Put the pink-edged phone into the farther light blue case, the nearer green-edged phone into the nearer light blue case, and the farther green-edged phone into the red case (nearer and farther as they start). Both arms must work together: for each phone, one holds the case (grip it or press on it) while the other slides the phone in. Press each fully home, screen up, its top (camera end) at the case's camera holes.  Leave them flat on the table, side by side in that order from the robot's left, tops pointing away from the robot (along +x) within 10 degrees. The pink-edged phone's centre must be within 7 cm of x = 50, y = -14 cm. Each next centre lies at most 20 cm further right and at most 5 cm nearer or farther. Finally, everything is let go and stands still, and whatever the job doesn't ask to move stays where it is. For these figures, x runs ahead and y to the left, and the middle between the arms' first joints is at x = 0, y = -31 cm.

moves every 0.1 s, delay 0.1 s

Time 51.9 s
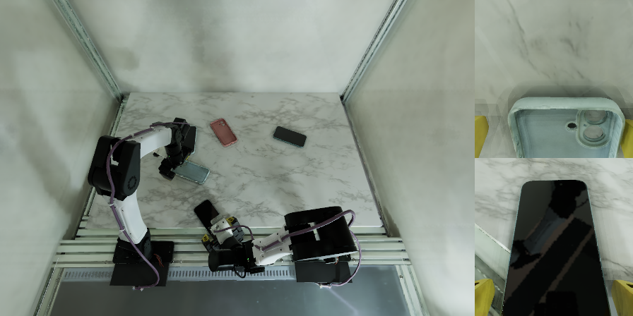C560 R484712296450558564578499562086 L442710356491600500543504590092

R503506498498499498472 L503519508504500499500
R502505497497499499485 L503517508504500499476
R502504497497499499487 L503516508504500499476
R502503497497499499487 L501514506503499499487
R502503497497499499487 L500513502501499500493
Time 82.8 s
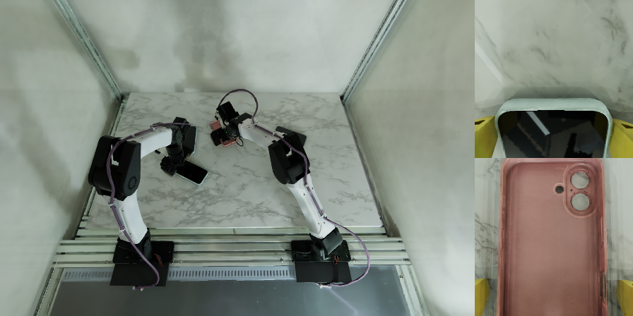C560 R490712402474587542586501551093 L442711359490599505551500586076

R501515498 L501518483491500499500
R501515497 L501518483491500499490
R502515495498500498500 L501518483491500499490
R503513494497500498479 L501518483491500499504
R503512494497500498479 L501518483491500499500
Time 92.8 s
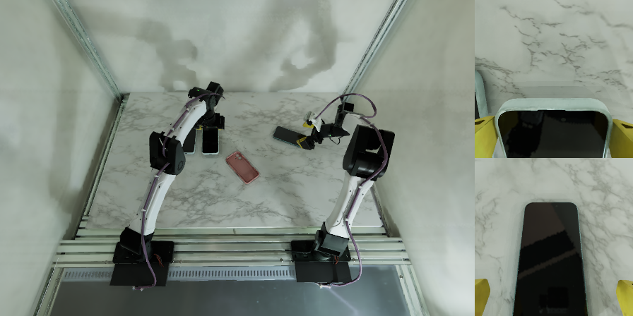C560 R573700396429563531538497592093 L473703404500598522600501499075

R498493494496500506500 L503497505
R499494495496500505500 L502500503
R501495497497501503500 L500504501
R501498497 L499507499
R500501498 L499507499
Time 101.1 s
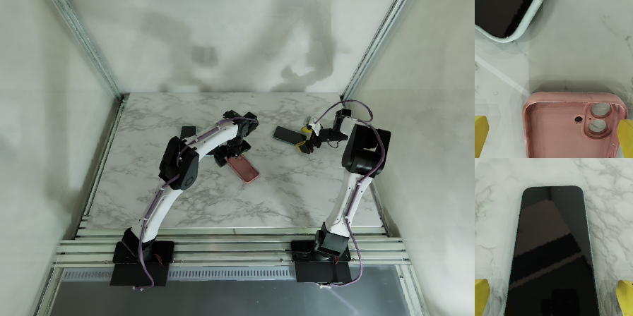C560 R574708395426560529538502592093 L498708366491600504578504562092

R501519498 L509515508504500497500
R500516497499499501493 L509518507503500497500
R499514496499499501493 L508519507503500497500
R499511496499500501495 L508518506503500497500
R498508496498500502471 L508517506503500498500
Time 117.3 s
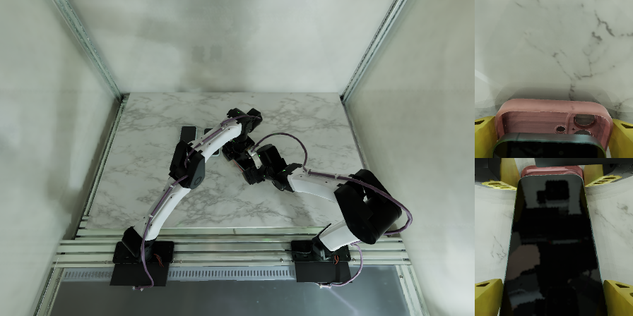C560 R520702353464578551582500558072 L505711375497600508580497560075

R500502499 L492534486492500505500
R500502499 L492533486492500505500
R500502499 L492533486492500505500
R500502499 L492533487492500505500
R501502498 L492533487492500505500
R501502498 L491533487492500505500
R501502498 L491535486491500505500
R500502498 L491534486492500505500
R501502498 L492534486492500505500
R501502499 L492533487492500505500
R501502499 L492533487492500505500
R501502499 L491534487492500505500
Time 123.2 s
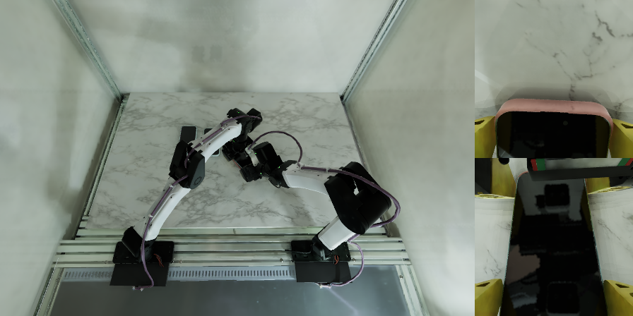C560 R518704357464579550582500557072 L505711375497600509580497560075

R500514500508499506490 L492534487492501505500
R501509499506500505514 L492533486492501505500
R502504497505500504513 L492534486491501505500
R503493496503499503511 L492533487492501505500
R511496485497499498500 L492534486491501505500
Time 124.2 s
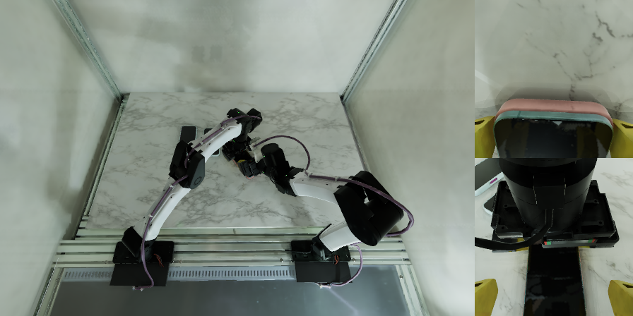C560 R515691361451556567581500559078 L504711375497600509580497561075

R502541496494497495475 L492533486492501505500
R502550496491498493484 L491535485491501505500
R502551496490498493500 L491535486491501505500
R503546495491499494500 L492533487492501505500
R505544493491499494500 L492533486492501505500
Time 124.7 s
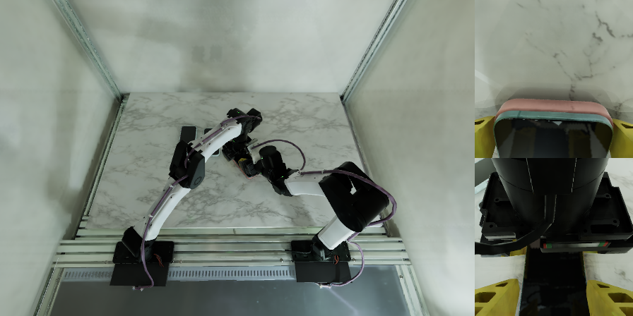C560 R512697364450553568580500560049 L504711375497600509580497561075

R509546488490499493500 L492534486491501505500
R512548484488499492500 L492533487492501505500
R516552478485499490500 L492534486491501505500
R519555474483499488500 L491535485491501505500
R521556471482499488500 L491535486491501505500
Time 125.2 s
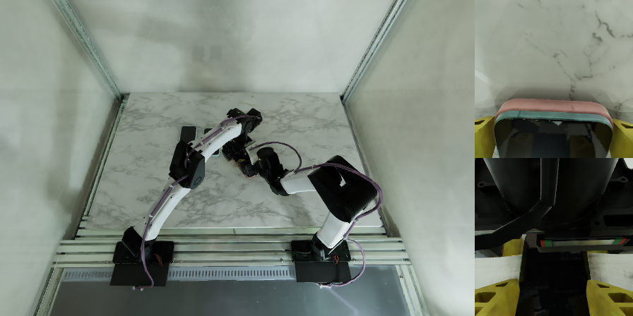C560 R511701366450553568580500560049 L504711375497600509580497561075

R523558469481499487500 L491535486491501505500
R524559468480499486500 L492534486492501505500
R524559466479499486500 L492534485491501505500
R525560465479499486500 L492533486492501505500
R525560465479499486500 L492533487492501505500
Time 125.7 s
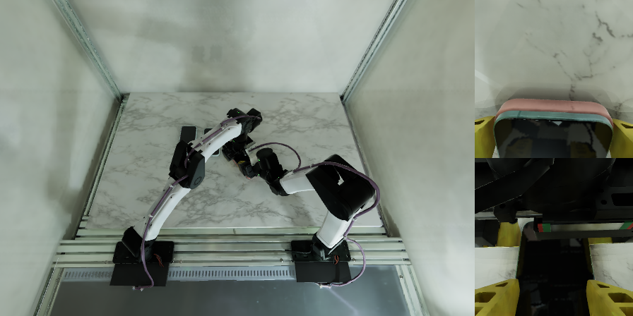C560 R512704365451556566580500560049 L504711375497600509580497561075

R526560464479499486500 L492534487492501505500
R526560463479499486500 L492534487492501505500
R526557464480499486500 L492534486491501505500
R525555465480499487500 L492534486492501505500
R525554466481499487500 L491535486491501505500
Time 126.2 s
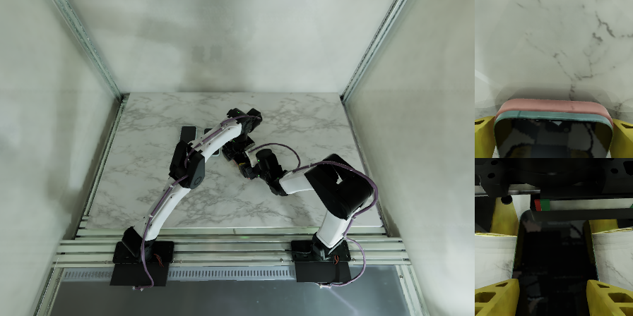C560 R513706364452559565580500560049 L504711375497600509580497561075

R525553466481499487500 L491534486491501505500
R524552466481499487500 L492533487492501505500
R524552466481499487500 L492535485491501505500
R524550467482499488500 L491535485491501505500
R523549468482499488500 L491534486491501505500
R522546470482499488500 L492533487492501505500
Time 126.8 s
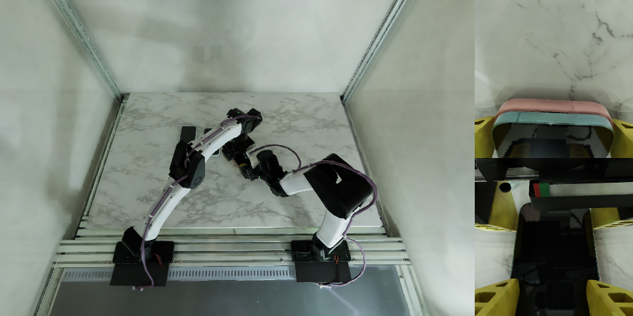C560 R513708363451559564580500560049 L504711375497600509580497561075

R521545471482500487500 L492533486492501505500
R520543472482500488500 L492535485491501505500
R520543472482500488500 L492534487492501505500
R515529478486500491500 L493528489493501504490
R511517484490500493500 L494523491494500503490
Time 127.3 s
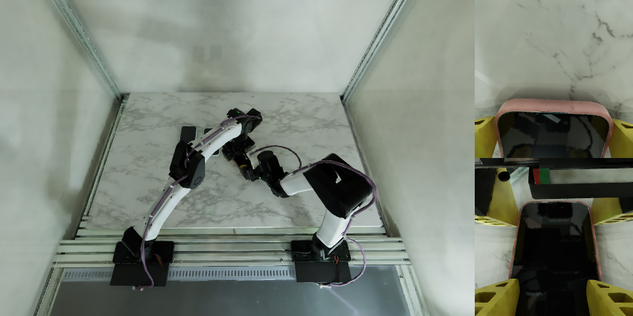C560 R514708363451560564579500561049 L504711375497600509580497561075

R508507488493500495500 L496519493495500503490
R508506489493500496500 L496519492495501503490
R507496490495500497515 L498511495497500502490
R505485492497501499515 L500503499499500500490
R508485490497501498539 L500503499
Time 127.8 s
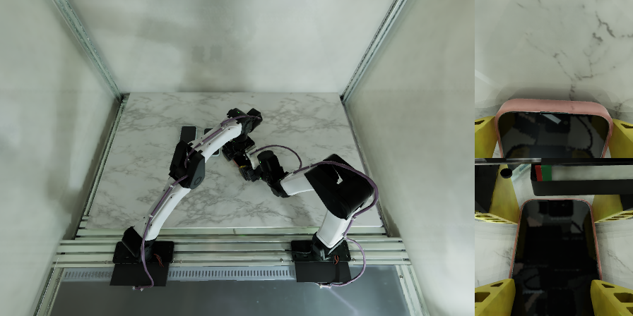C560 R514708362452561563579500561059 L504711375497600509580497561075

R508486489497501498531 L500504499
R509491488496501498516 L500504499
R508495489496501498500 L500504499
R507499491497501498500 L500504499
R506501493497501499500 L500504499
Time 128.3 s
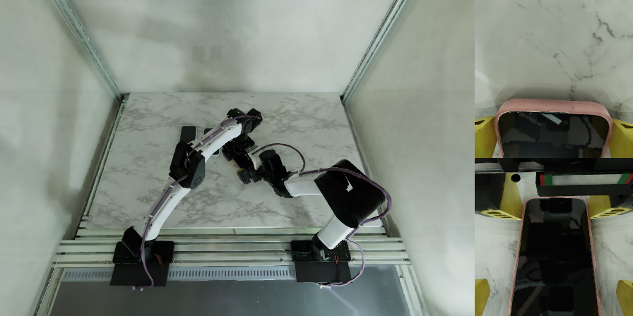C560 R516705360452563562579500561093 L504711375497600509580497561075

R505503494 L500504499
R504501495 L500503498
R503499497 L500503499
R501496498 L500504499
R501495499 L500504499
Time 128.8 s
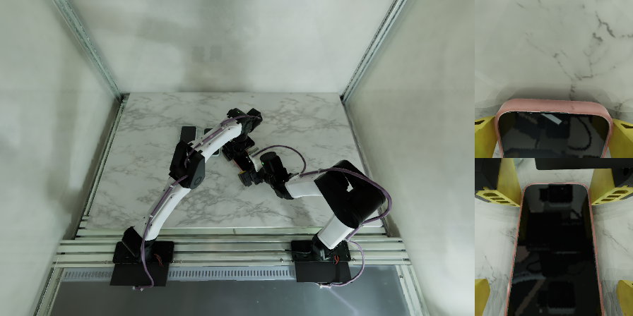C560 R517707358453565560579500561093 L504711375497600509580497561075

R501495499 L500504498
R501495499 L500504498
R500495499 L500504499
R500495499 L500504499
R501496499 L500503499
R501498499 L500503499
L500504499
L500504499
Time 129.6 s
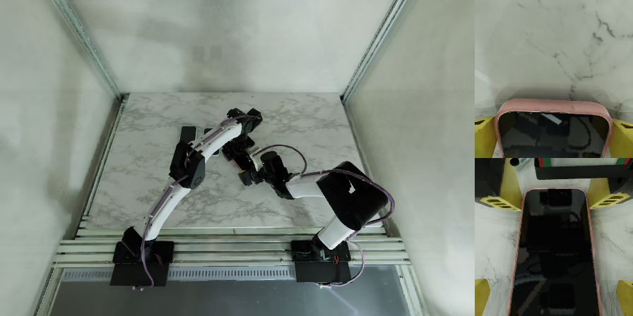C560 R517706358453564561580501561093 L504711375497600509580497561075

L500504498
L500503498
L500504498
L500504499
R500504500 L500504499
R500507500 L500504499
R500511500 L500503499
R500513501 L500504499
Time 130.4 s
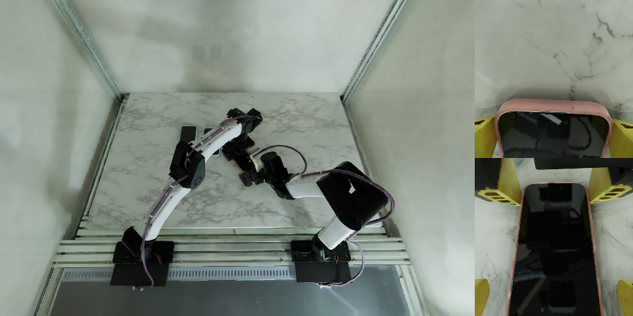C560 R518707357454565560580501560093 L504711375497600508580498561075

R499516502 L500504498
R500518502 L500504498
R499517502 L500504499
R499515503 L500504499
R499511504502500500493 L500504499499500500516
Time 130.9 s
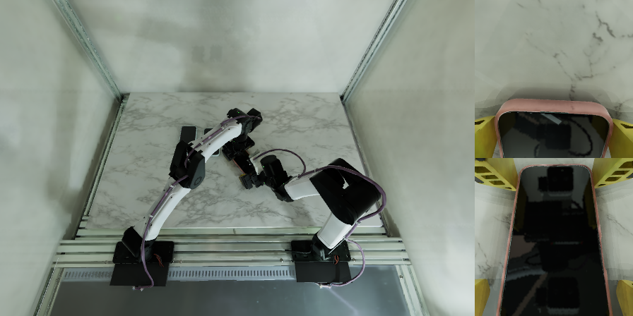C560 R518711356454566560580501561093 L504711375497600509580498561075

R500511502501500499493 L500504498499500500516
R501510500499500499471 L500501499500500500512
R501508499499500499474 L499497498
R501508499499500499486 L499484499502500498500
R501507499499500499486 L500471499503500497500
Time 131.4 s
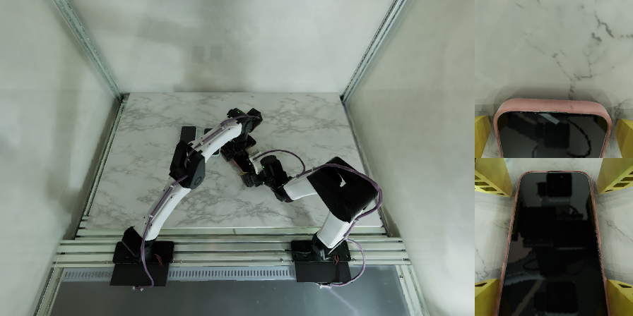C560 R518711357453563561580501560075 L505711375497600509579497561089

R501505499499500499486 L496457499505500496500
R501504499 L493443500508501494500
R500500500 L475439497508502495500
R501496501 L462435498510503495500
R505495505499504497490 L447436499510504495500
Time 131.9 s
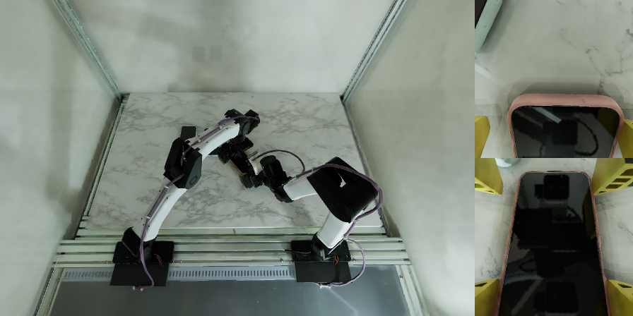C560 R515711355448563558576503565075 L499709371494600507579501561090

R513498510499508495490 L436438501510505497500
R521487513498512493490 L426444501509505499500
R531477515497516491490 L416450499508505503500
R539481517497519489490 L406456496507504507500
R543489523498523488490 L394462495506502512500
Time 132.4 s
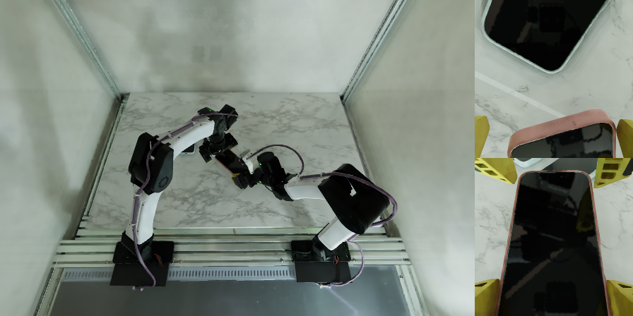C560 R505699351435558548564508577075 L484698367506599512584489554091

R545501529499526488490 L383471491503501517500
R538502529501523490490 L391475488502503516500
R511491518504510497490 L444470495506508507500
R497483514506504501490 L482468502510510501500
R493480515507502503490 L500470507511508499500
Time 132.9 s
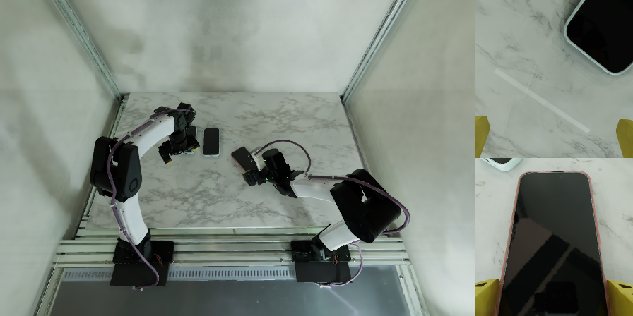C560 R519703354455570555579502561075 L446695363489599507582505557091

R492479515508502504490 L502474507510506498500
R484480527508512504490 L503474508510504498500
R478484538507522503490 L503474508510504498500
R474490546505530502490 L503476508510503498500
R480502547502536501490 L503481507508502498500
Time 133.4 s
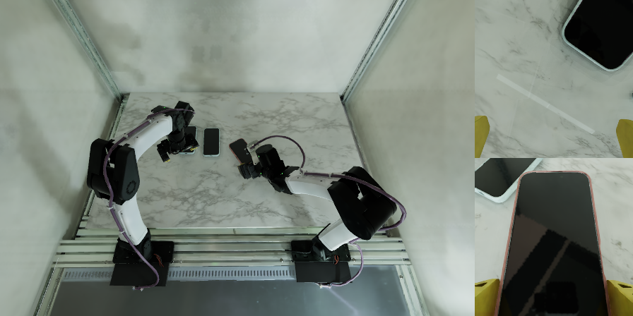C560 R514697362460565564585501552075 L446692363489599510585504553091

R489510543500539499490 L503488506506501498500
R495515540498541498490 L503496505503500499500
R501521530498535497490 L502500504
R506526522497530496490 L502501503
R513536508496520494490 L501501503
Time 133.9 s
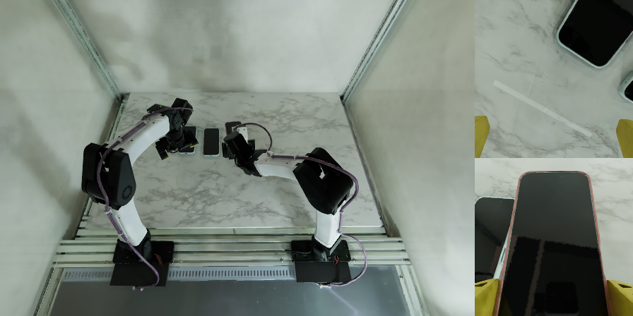C560 R503695379486562577599504515075 L446688364491599514586501552091

R514543501496513493490 L501501502
R514537497497507493490
R511528496498505494490
R509520496499503495490
R508518497499503495490
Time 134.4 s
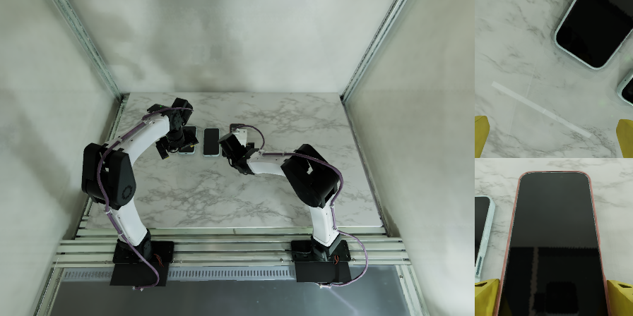C560 R504702381496563577600503503075 L447688364491598515586500552091

R508518496499502494490
R508518496499502494490
R507517496499502495490
R506514497498501496490
R504508498
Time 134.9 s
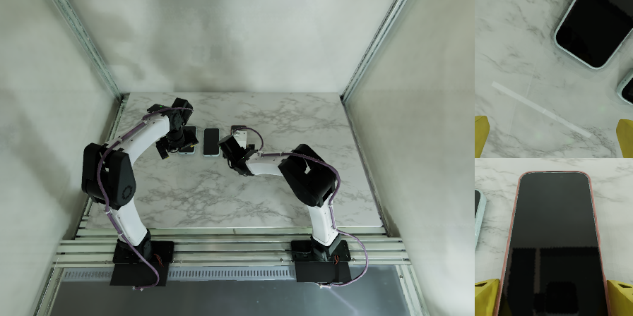C560 R505705381499564577600500501075 L447688364491598515586500552091

R502502499
hold
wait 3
R501504500
R502509500
R501511500
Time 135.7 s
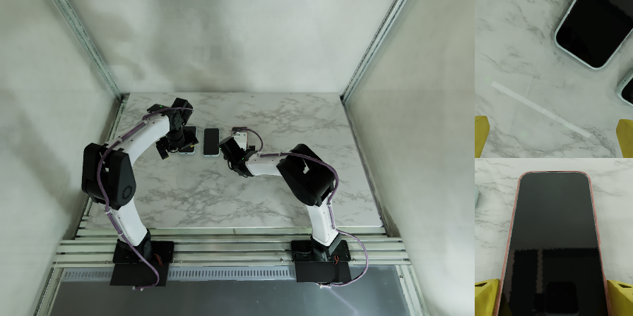C560 R506706380500564577600499501075 L447688364491598515585500552091

R500512501
R500511502
R499509502
R499507502
R499507503
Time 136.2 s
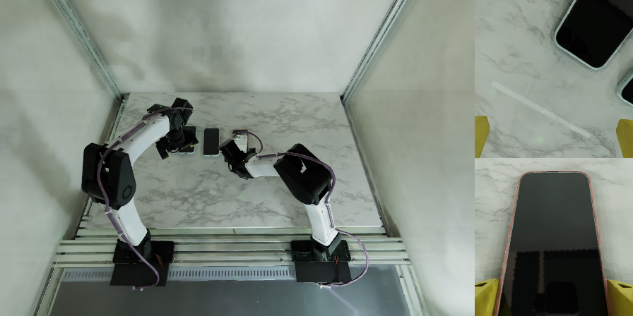C560 R507710380501565576600498501075 L447688364491598515585500552091

R499505502
R499504502
R500503502500500501519
R500503502500500500519
R500500501500500500515
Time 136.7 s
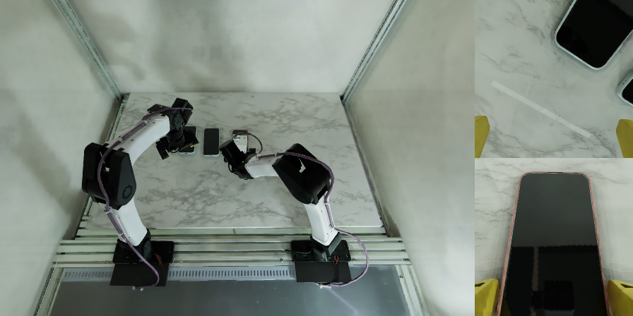C560 R507711380500564577600498501078 L447688364491598515585500552091

R501499499
R501486498
R500473498
R506460495
R510446493
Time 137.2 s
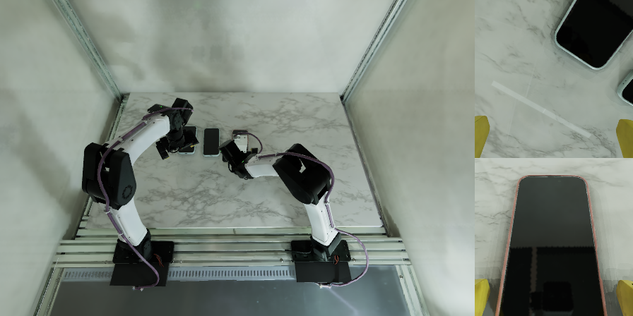C560 R507709380502564577600498500093 L447688364491598515585500552091

R521449488
R531463481
R540482475496499498500
R545494473494498496500
R543494474495498497500
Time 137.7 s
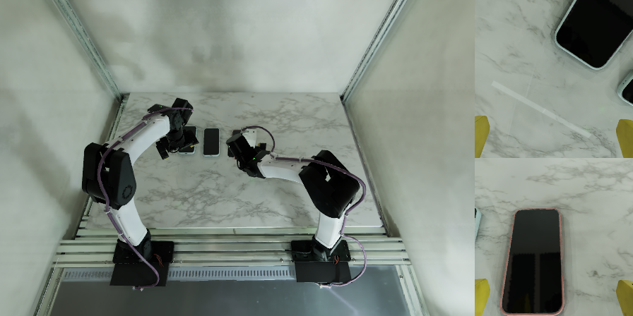C560 R513693377500560580600502499093 L447688364491598515585500552091

R538491475495496498500
R527491480496496500500
R522493482496495500500
R519497482495495499500
R518499483495495499500
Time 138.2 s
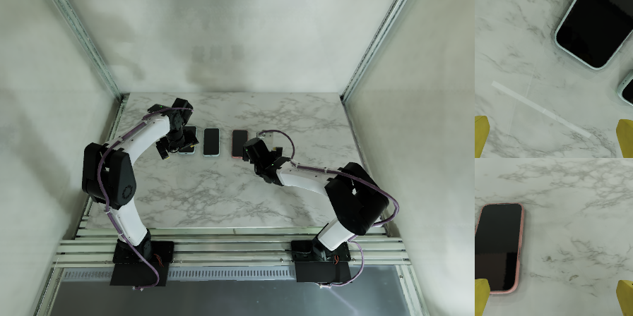C560 R529690369503561579600500497093 L447688364491598515585500552091

R515497485495495500500
R513499486495495500500
R511500487495495499500
R509502487495495499500
R508502487495495499500
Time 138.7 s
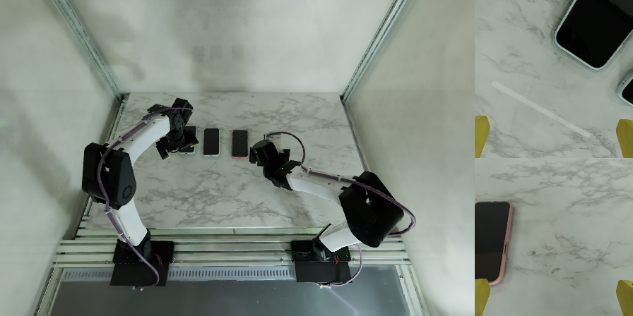C560 R534688366503561580600500497093 L447688364491598515585500552091

R509502488495496500500
R509501488495496500500
R506502489495496500500
R503503490495495499500
R501504491494495499500
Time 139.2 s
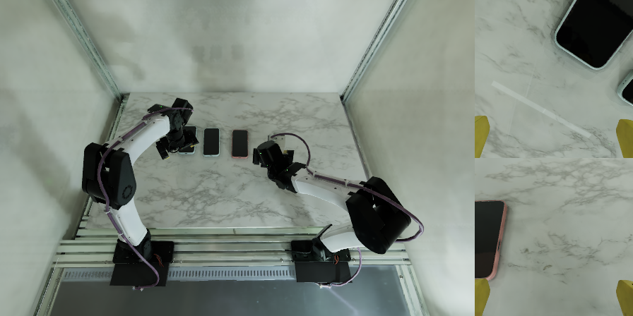C560 R537687364503560580600500497093 L447688364491598515585500552091

R501505492494495499500
R501504492495496500500
R501503493495496500500
R501503494496497500500
R500503495497497500500
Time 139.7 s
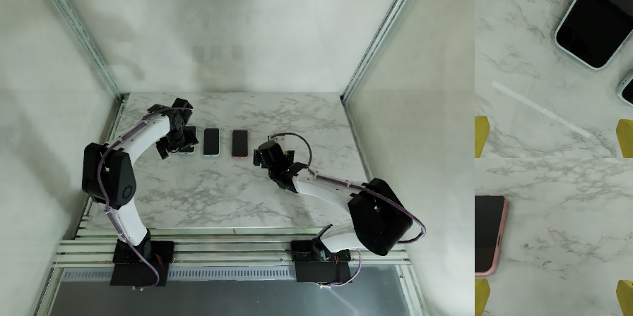C560 R538687363501562578600499499093 L447688364491598515585500552091

R500503497
R500502498
hold
hold
hold
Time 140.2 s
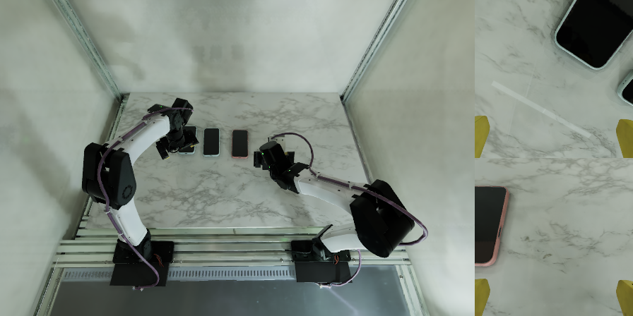C560 R538688362499565576600499502093 L447688364491598515585500552091

hold
hold
hold
hold
hold
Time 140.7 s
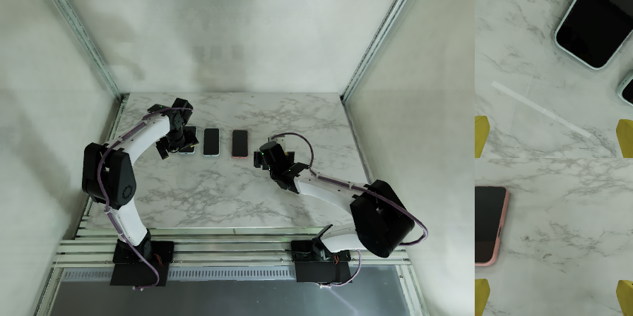C560 R538688362499565576600499502093 L447688364491598515585500552091

hold
hold
hold
hold
hold
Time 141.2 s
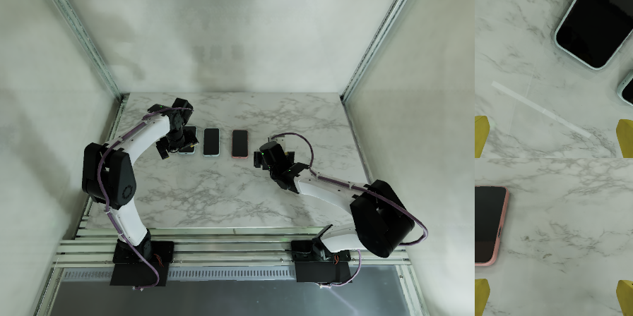C560 R538688362499565576600499502093 L447688364491598515585500552091

hold
hold
hold
hold
hold
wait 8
done
